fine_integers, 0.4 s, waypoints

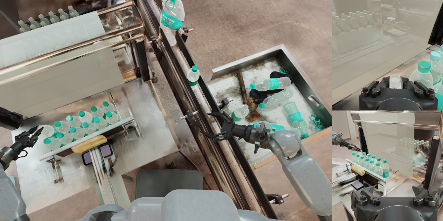R 392 -135 389, 35 85 -40, 93 -38 0, 89. L 406 692 207, 84 -26 -48, -30 -95 0, 26. Camera 116 27 1228, 37 1 -93, 2 -100 0
39167,-13530,38905,-18383,-12383,-12048,8890,40648,69190,20690,25485,-3895,15112,2564

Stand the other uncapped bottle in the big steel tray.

39173,-13540,38910,-18363,-12393,-12044,8940,40708,69255,34790,25460,-3836,15099,0
